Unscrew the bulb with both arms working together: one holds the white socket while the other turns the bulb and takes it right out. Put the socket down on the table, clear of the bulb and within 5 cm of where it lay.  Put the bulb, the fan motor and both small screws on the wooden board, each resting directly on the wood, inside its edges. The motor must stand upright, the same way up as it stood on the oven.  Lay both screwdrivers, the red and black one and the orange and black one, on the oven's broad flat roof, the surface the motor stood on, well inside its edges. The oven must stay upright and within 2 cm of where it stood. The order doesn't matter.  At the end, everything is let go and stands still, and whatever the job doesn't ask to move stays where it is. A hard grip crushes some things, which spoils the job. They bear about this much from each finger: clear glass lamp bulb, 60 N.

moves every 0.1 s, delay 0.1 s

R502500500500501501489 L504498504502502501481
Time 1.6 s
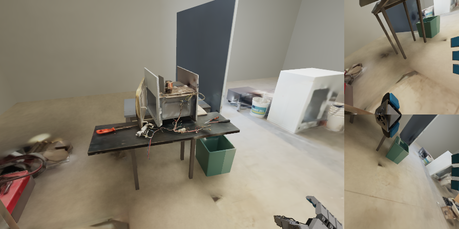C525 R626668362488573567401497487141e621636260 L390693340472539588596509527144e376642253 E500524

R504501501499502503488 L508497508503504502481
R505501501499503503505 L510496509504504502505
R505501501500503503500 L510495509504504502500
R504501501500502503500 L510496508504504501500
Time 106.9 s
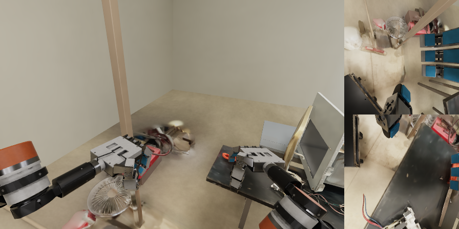C525 R565626368493599485442483420140e614625285 L467611355491599505504495600039e366583311 E500524

R500503497
R500506494
R500506493
R500505495
R501504496
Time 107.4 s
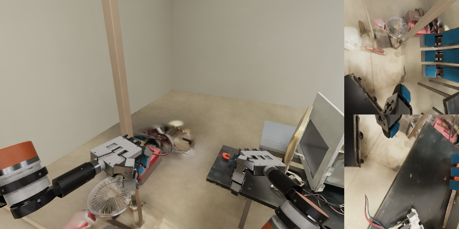C525 R565628365493599485442483420140e614626283 L467611355491599505504495600040e366583311 E500524

R501504495
R500504495
R500504496500501500500
R500504497
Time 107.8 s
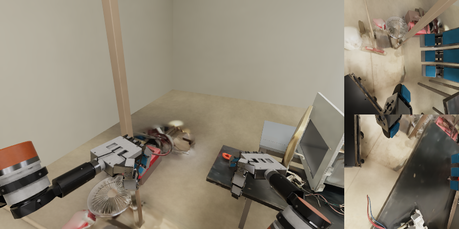C525 R565630364492599485442483420140e615628281 L467611355491599505504495600040e366583311 E500524

R500503497
R500502497
R500502498
R501503498
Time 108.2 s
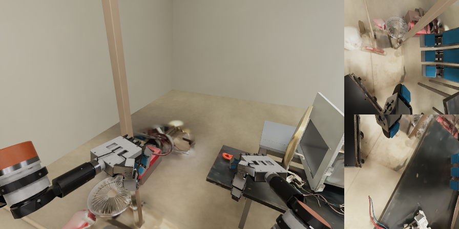C525 R565631362492599485442483421140e615628280 L467611355491599505504495600040e366583311 E500524

R501503498
R500502498
hold
R500501500
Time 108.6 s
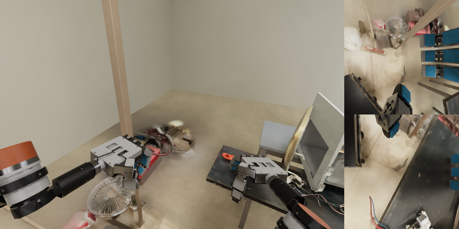C525 R565632362492599485442483421140e615629279 L467611355491599505504495600040e366583311 E500524

R500502500
R500502500
hold
R500501500
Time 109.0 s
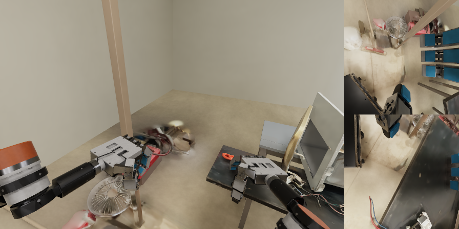C525 R565633362492599485442483421140e615629278 L467611355491599505504495600040e366583311 E500524

R500502500
R500503500
hold
R500501500
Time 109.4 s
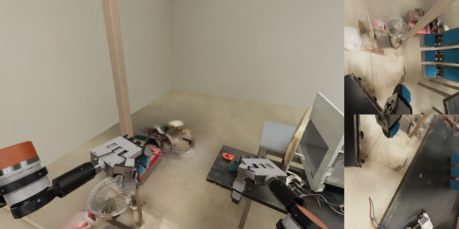C525 R565634362492599485442483421140e616630278 L467611355491599505504495600040e366583311 E500524

R500501500
R500502500
hold
hold
hold
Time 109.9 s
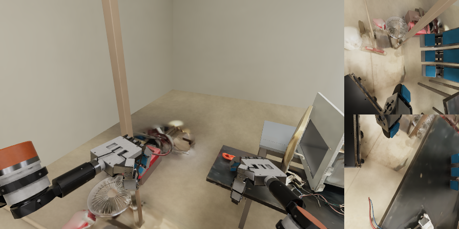C525 R565634362492599485442483420140e616630278 L467611355491599505504495600040e366583311 E500524

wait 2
R501501500
R501502499
R501502499
R501503500
R501503500
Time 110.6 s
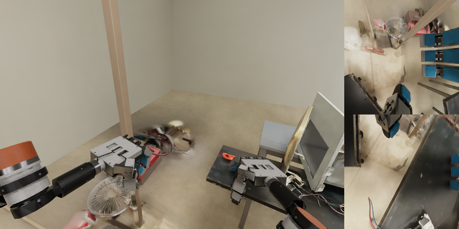C525 R565634362492599485442484420140e616630277 L467611355491599505504495600040e366583311 E500524

R501503500
R501503500
R500503500
R500503500
R501502500
R501502500
R501502500
R501502500
R501502500
R501502500
R501502500
R501502500
R501502500
R500502500
R500497500
R501491500
R501489505
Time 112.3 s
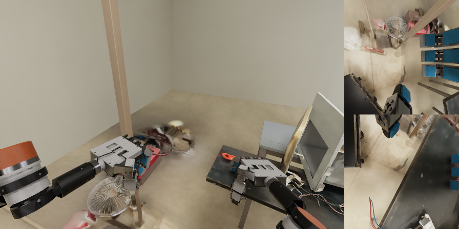C525 R565634361492599485442483420140e616630278 L467611355491599505504495600040e366583311 E500524

R500489509
R500494508
R500498506500501500500
R500499504
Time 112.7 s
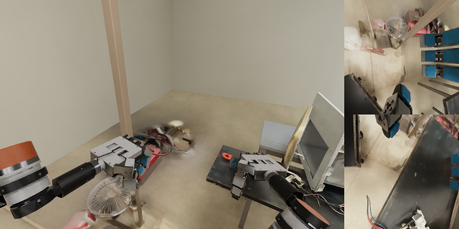C525 R566631364492599485441483421140e615628281 L467611355491599505504495600040e366583311 E500524

R500499504
R500500504
R500500503
R500499503
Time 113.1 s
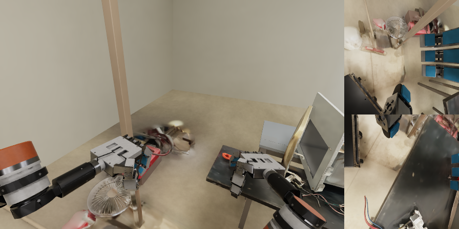C525 R566631366492599485441483421140e615627282 L467611355491599505504495600040e366583311 E500524

R500499503
R500499502
R500500502
R500500503
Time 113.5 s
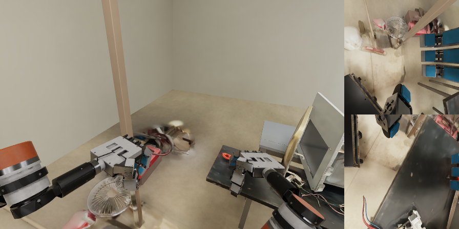C525 R566631367492599485441483421140e615627282 L467611355491599505504495600040e366583311 E500524

R500499503
R500499502
R500500502
R500500503e504496504
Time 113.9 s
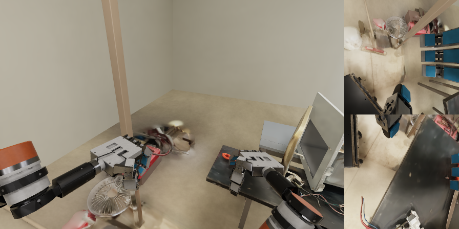C525 R566631368492599485441483421140e615626283 L467611355491599505504495600040e366583311 E500524

R500499503e505495504
R501499503
hold
hold
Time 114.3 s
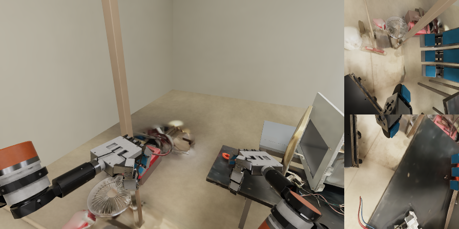C525 R566631369492599485441483421140e616625284 L467611355491599505504495600040e366583311 E500524

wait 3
R500502497
R500505493
R500506494
R501505496
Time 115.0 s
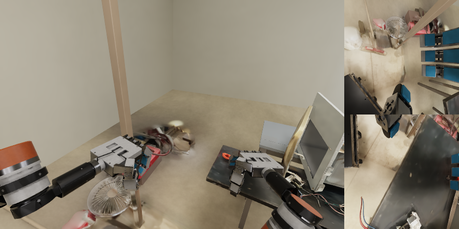C525 R566632368492599485441483421140e616626283 L467611355491599505504495600040e366583311 E500524

R501504498
R500504499
R500502502
R500499505
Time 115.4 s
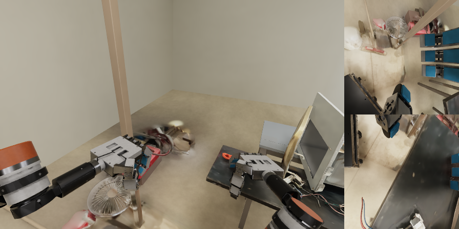C525 R566634367492599485441483421140e617627281 L467611355491599505504495600040e366583311 E500524

R500497507500500500495
R500497508500500500495
R501497507500500500495
R501497507500500500495
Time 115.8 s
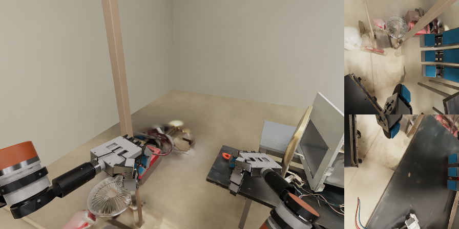C525 R566633370492599485441483421133e616626283 L467611355491599505504495600040e366583311 E500524

R500498507500500500495
R500498507
R500498507500500500495
R501497507500500500495
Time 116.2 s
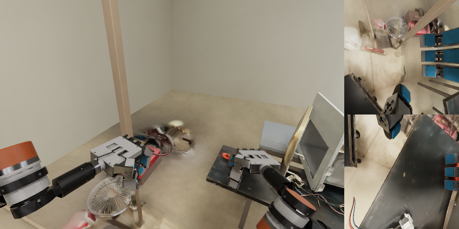C525 R566632373492599484441483421123e616624285 L467611355491599505504495600040e366583311 E500524

R501498507500500500496
R500499508500500500495
R500499507500500500495
R500499507
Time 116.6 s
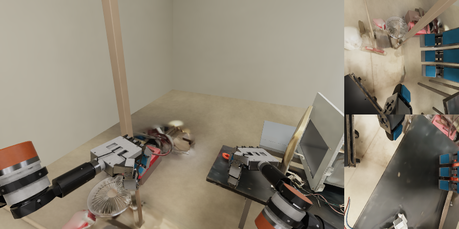C525 R566632376493598484441483421110e616623286 L467611355491599505504495600040e366583311 E500524

R500499507500500500495
R501499507
R501499507501500500495
R500499507501500500495
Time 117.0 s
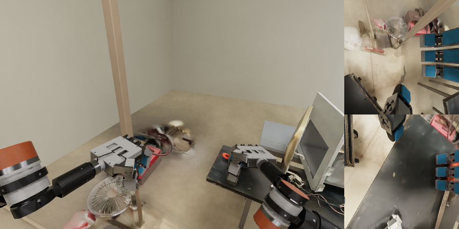C525 R567631379492599485441483421099e616622288 L467611355491599505504495600040e366583311 E500524

R500500507500500500495
R500500506
R501500506500500500495
R501501507
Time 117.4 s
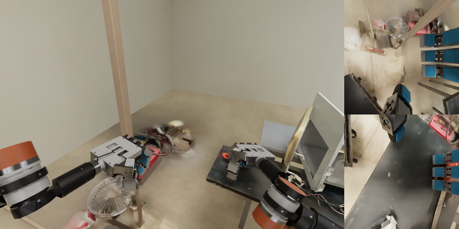C525 R567632382492599485441483421087e616621289 L467611355491599505504495600040e366583311 E500524

R501501507500500500495
R500501506
R500501506500500500495
R500501506
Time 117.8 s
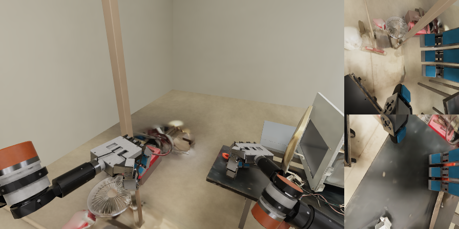C525 R567632384492599485441484421075e616620290 L467611355491599505504495600040e366583311 E500524

R500501506500500500495
R500501506
R500501503500500500495
hold
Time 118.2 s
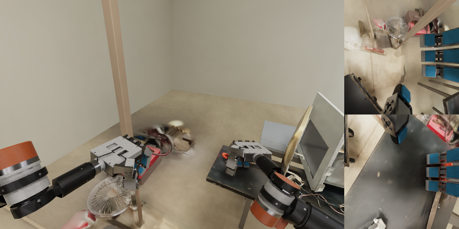C525 R567632387493599485441484421064e615619291 L467611355491599505504495600040e366583311 E500524

hold
hold
R500499500
R500497500
R500493500
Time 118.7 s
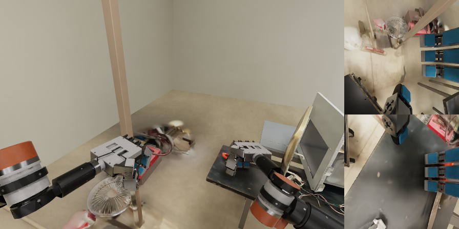C525 R567632387492599485441484421059e615619291 L467611355491599505504495600040e366583311 E500524

R500490500
R500487501
R500485501
R500487500
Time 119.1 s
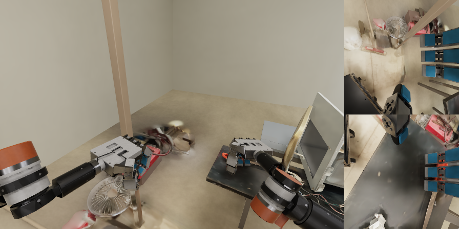C525 R567628387493599485441484421059e615617292 L467611355491599505504495600040e366583311 E500524

R500493500
R500498500
hold
hold
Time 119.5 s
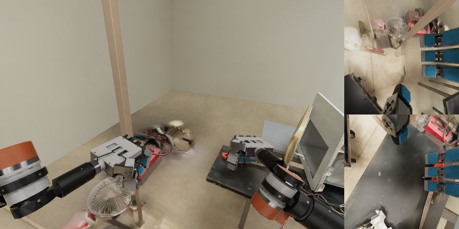C525 R567626387492599485441484421059e615616293 L467611355491599505504495600040e366583311 E500524

R498500495500500500521
R496501489500500500521
R495501488500500500511
R495501489500500500523
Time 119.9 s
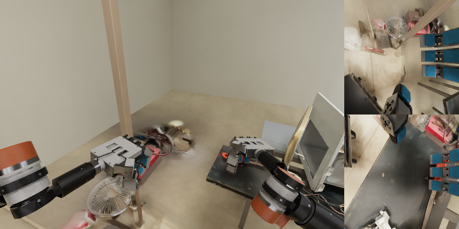C525 R566626384492599485441484421078e615617292 L467611355491599505504495600040e366583311 E500524

R496501490500500500522
R496502491500500500510
R497501492
R497501493499500500523
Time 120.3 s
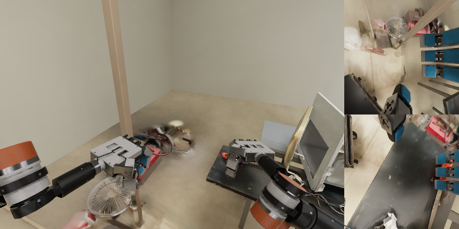C525 R565627380492599485441484421098e614619291 L467611355491599505504495600040e366583311 E500524

R497501494500500500523
R497500494500500500510
R498501494
R498500495
